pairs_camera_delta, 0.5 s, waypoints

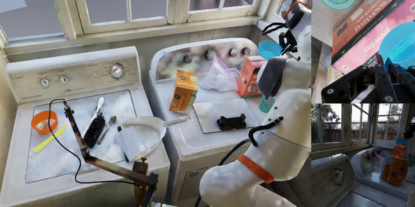R 611 -248 1036, -6 42 90, -81 -55 20, 4. Camera 869, 2 -68 -73

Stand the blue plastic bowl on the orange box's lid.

position x=+11 y=+10 z=+22 rotation rx=+0.2 ry=+2.3 rz=+1.0 grip=-3
